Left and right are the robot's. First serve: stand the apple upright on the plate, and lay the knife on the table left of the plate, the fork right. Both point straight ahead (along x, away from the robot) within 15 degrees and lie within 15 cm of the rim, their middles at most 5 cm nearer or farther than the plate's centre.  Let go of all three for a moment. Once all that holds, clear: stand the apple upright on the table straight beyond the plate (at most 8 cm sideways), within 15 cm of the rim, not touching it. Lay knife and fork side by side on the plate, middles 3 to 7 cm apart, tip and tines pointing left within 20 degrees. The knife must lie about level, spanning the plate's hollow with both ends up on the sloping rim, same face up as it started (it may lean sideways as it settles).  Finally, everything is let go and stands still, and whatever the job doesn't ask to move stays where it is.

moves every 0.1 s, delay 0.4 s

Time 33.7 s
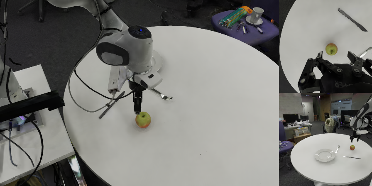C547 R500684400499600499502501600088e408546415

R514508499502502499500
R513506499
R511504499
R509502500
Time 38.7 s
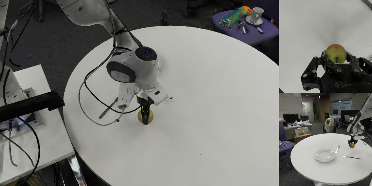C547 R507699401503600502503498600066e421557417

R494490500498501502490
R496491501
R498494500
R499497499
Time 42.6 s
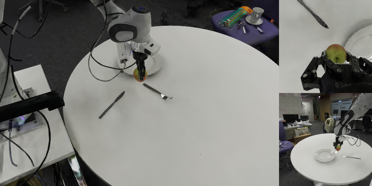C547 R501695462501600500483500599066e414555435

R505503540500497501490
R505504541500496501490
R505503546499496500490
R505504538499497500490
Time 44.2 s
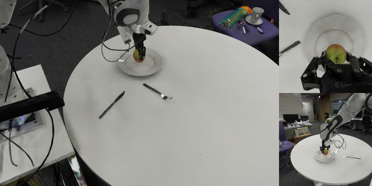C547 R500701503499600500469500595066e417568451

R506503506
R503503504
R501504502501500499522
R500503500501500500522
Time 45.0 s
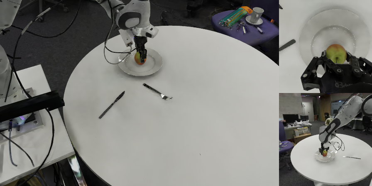C547 R501705505500600499469501595069e419572453

hold
hold
hold
hold
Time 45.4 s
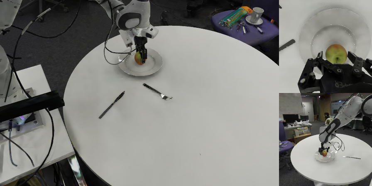C547 R502706505500600500469500595087e419572453

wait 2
R499487499
R499474499
R501456495500505500500
R501442490500510501500
R503446474499516502500
R505456461498520502500
R503472460498518502500
R503486456499519503493
R504494455499520503493
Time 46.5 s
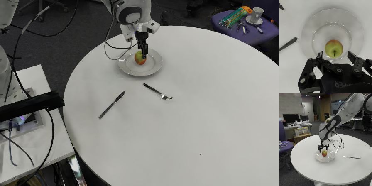C547 R505694506502600501476499597087e417568451

R502496461500518503495
R504496460501519503491
R506495460501520503491
R505494465501518502491
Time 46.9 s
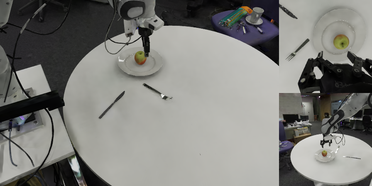C547 R509688494503600500495501600080e416563446

R506493463501519502491
R507493462502520502491
R505494467502518502492
R506494464502519502493
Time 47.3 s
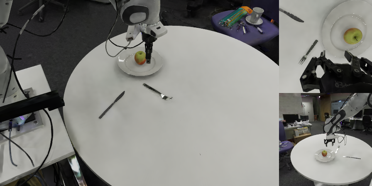C547 R514689481502600498513501599071e417563444

R507494462502521502493
R506494467502519502495
R507496466502519502500
R506498469502518502500
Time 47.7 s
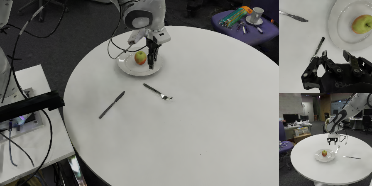C547 R518688470502600498531501595060e419563441

R505500471502517502500
R503501478502513503500
R502506485502512503500
R501510491501510502500
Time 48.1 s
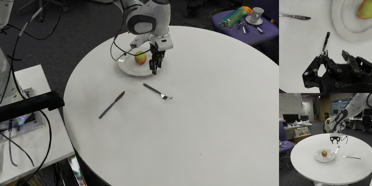C547 R523688459502600498548500588055e420563439

R500512494501509502500
R501512496501508502500
R503510496501507501500
R505508496501507501500
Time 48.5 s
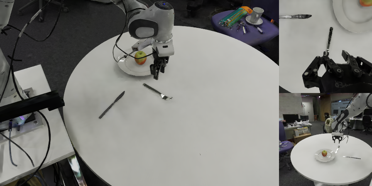C547 R524689452501600499558500581055e421563437

R507507496501507500500
R508507497501507500500
R508506498501505499500
R508504500501504499500
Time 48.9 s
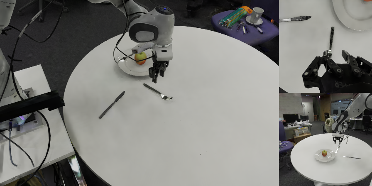C547 R523692450500600499563501578055e423564437

R507502501
R506500502
R506499502
R506499502
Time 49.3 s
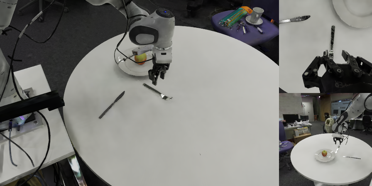C547 R524694449500600498566501575055e423565437

R505499501
R503500501
hold
hold
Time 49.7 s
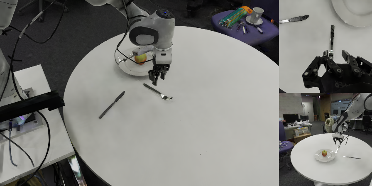C547 R524695449500600499567501574055e424566438

R498500502
R498499501
R498499500
R498499499
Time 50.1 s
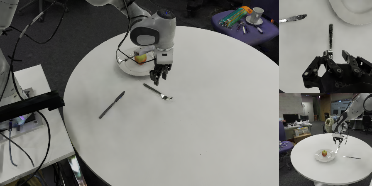C547 R526695449501600499568500573055e424566438

R498499499
hold
hold
hold
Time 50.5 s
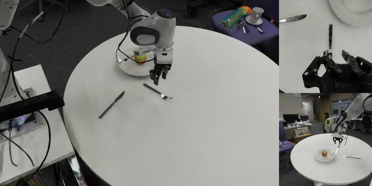C547 R526695449501600499568500573055e424567439

hold
R497511499501500501491
R495523499501500501491
R494537499501500500482
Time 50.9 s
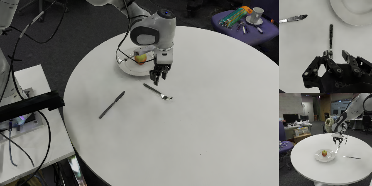C547 R525695449500600499568501573055e424567439

R494548498500500500490
R497543499500500499492
R499537499
R503529500
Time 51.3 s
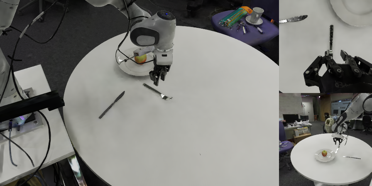C547 R524698449498600500568501574044e425568439

R505518501502501497500
R507511502502501497500
R507506502502500497492
R507504503502500497492
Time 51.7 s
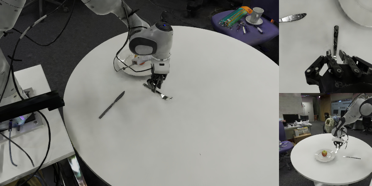C547 R522709448497600498568503574036e428573441

R506504503502500498490
R505504502502500498500
R505504502502500498494
R505505502
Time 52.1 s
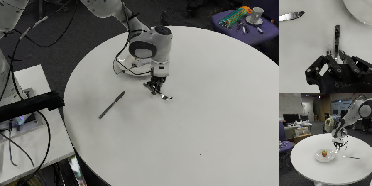C547 R522712448498600498568503574031e429575441

R504504501502501498476
R503503500501500499478
R502502500500500499481
R500501501500500499488
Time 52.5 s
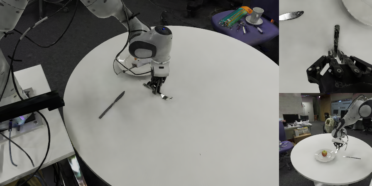C547 R522712449498600499568502574022e429575441

R500501501500500500488
R499501500499500500488
hold
hold
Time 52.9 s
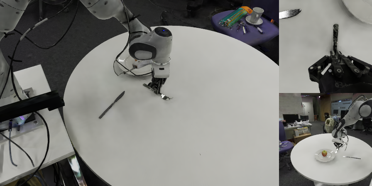C547 R523712449499600500568500573012e430575440

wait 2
R499493500
R499484500
R499469499
R498454499
R497457498
R493465497
R490477496
R488486494498501502490
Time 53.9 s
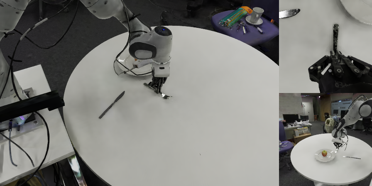C547 R525710449501600501568499574012e429574440

R488491494498501503490
R488491494498501502490
R490490496
R493490498
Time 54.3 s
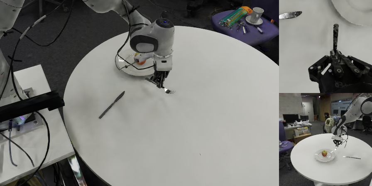C547 R526703450502600502567498574012e427571439

R495493500
R498496500
hold
R501502499
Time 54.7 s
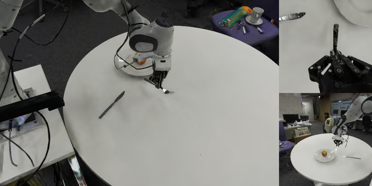C547 R524702449500600500567500574012e426570439

R502503499
R503503500
R503502500
R503502500
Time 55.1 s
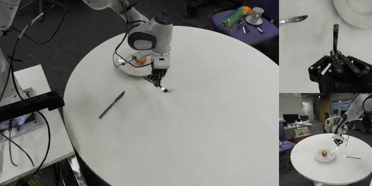C547 R522700449500600500568500573012e425568439

R503502500
R503502500
R503502500
R503502505500492500490
R503502510500484500490
R503502515500477500490
R504502518501473500490
R504502519501471500490
R505502518502471500490
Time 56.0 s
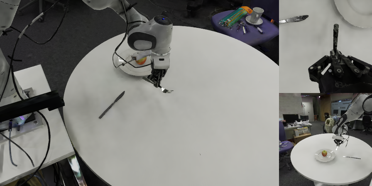C547 R522700449500600499565501576012e425568439

R505502517502471500490
R506503516502471500490
R506503516502470500490
R506504517502470500490
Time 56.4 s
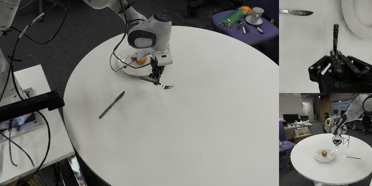C547 R521701454500600498543502590012e425568439

R506506517502470500490
R507507517502471500490
R507509516502471500490
R507510515502471500490
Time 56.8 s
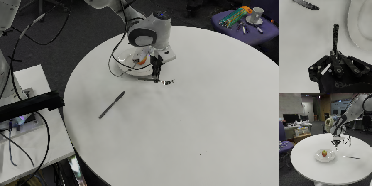C547 R521701458500600498516502599012e425569439

R507512514502470500490
R507513513502470500490
R508516510502472500490
R508518509503474499490
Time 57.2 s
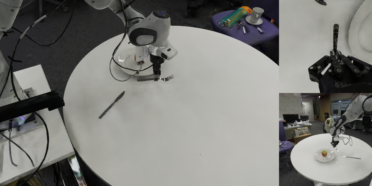C547 R521703462499600498489502599012e427570438

R509520507503481499490
R509522505503488499490
R509516505503493499490
R509511505503495499490
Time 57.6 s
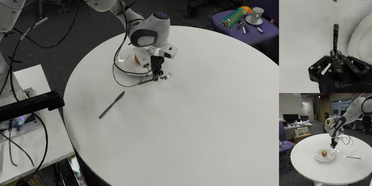C547 R520706465499600497465502594012e428572438

R509506505503496498490
R508502505502497498490
R508501505502497498490
R507501505502498499490
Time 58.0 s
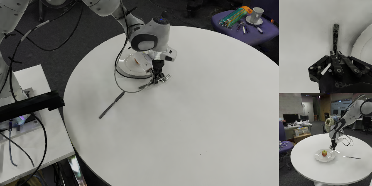C547 R520711465498600498456501590012e431575438

R507502505503498499516
R506502504502498499516
R504502502502499499516
R502502501501499500508
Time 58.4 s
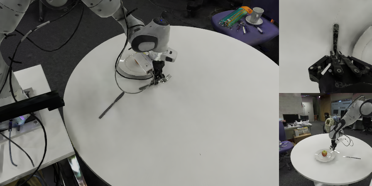C547 R521712465499600498455501589012e431576438

hold
hold
hold
hold
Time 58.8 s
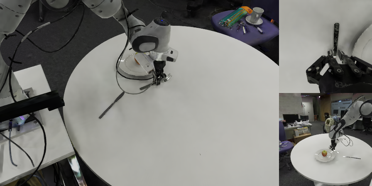C547 R522712466500600500453500588028e432577437

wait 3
R499487500
R498474500500499500500
R487457493500494500507
R473443485500490501507
R458448476499488502514
R447458469499488502508
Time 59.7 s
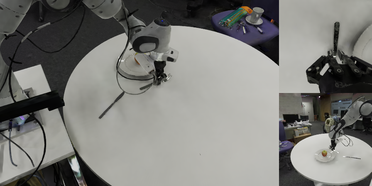C547 R523712466501600500453500588028e431575436

R440471465498488502507
R448482472499491502500
R450489474499491500508
R450492474500491499508
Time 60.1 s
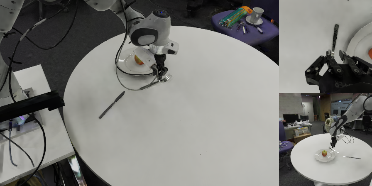C547 R520699464501600501444500583043e427567434

R447494472500490499507
R455493476500492499500
R455491475500492499500
R453490474500491499500
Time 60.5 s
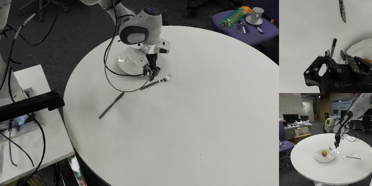C547 R508696456499600500437499577052e420558430

R449491472500490499500
R457491476500492499500
R456491475500492498500
R455491475500491498500
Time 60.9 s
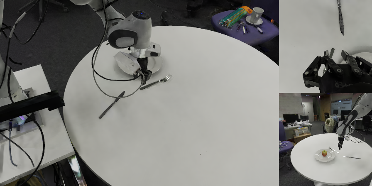C547 R499697451499600500431499572052e415554427

R454492475500491498500
R457492477500492498500
R462491480500493498500
R467491483500494498500
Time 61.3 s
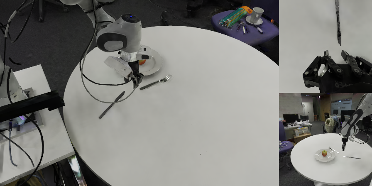C547 R488696444498600500425499566052e410549423

R472491485501495498500
R476492487501496498500
R479492488501497499500
R481493490500497499500
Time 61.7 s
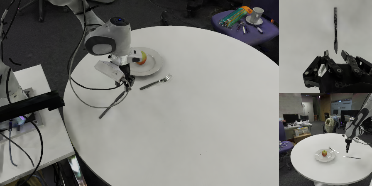C547 R479696439498600499420499560052e405546420

R482493491
R482493492
R483494491500498498500
R486494492
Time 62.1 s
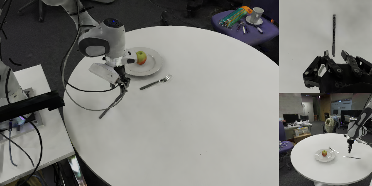C547 R474696436498600500418499557052e402544419

R488494493
R490494494
R492494494
R492494495
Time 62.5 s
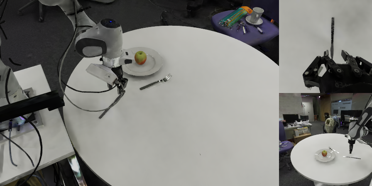C547 R471696435498600500417499555052e400543418

R493494495
R493494495
R495495497
R497497498
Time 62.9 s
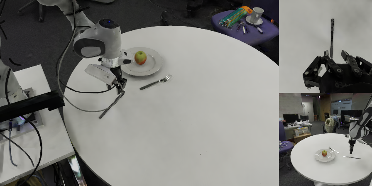C547 R470696434499600500416499555052e399542417

hold
hold
R502502500
R502502500
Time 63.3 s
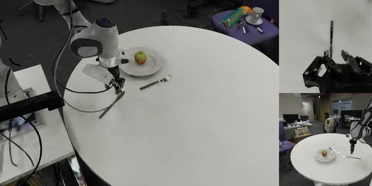C547 R469694433500600500416500555052e397541417

R502502500
R502502500
R502502500
R502502500
R502502500
R502502500
R500514495500500500510
R499525490500500500510
R497538486500500500516
R494547484500499501508
R494542487501499501507
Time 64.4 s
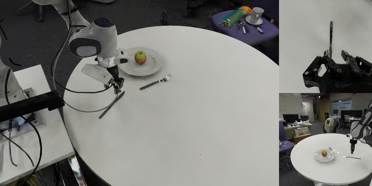C547 R468694433500600500416500555053e397541416

R495536493
R498529499
R501519504
R503511505
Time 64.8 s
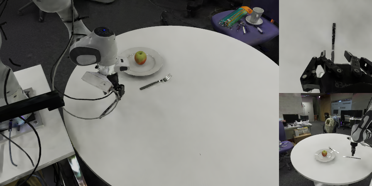C547 R468703429501600499416501555070e404545417

R503505505
R503502504
R502501504
R502501504
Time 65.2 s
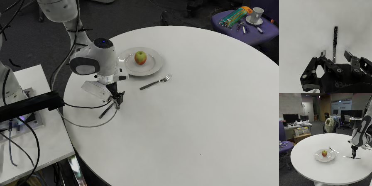C547 R466712427500600499416500554070e412549418

R502501504501500500460
R501501504501500500460
R501501503501500500460
R501500503501500500460
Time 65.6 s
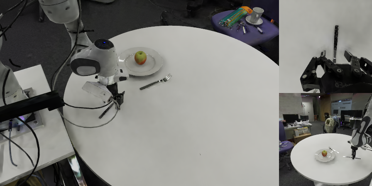C547 R466713427500600499416500554070e413550419

R501500503501500500460
R501500503501500500463
R500500502500500500473
R500500501500500500483
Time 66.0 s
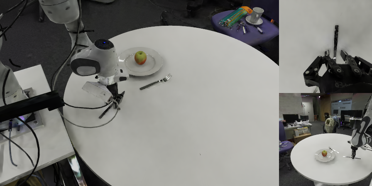C547 R467713427500600499416500555037e413550419

R500500500500500500490
R500500500500500500490
R500500500500500500490
hold
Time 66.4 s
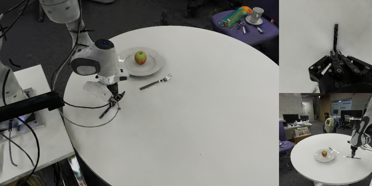C547 R467713428500600500416500555010e413550419

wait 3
R500492500
R500483500
R500468500
R498453500
R496457499
R493466498
R490478496
R487488495
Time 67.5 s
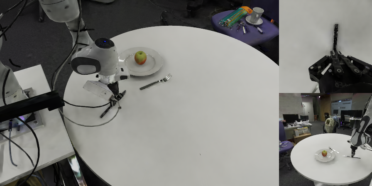C547 R468709428501600501416500555010e410549418

R490493496
R495495498
R499497500
R502498501
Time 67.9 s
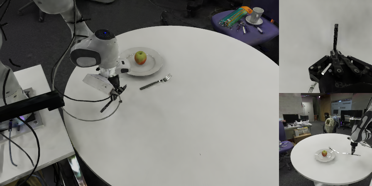C547 R469702429501600501416500555010e404545417

R502500501
R502501500
R502501500
R502501500
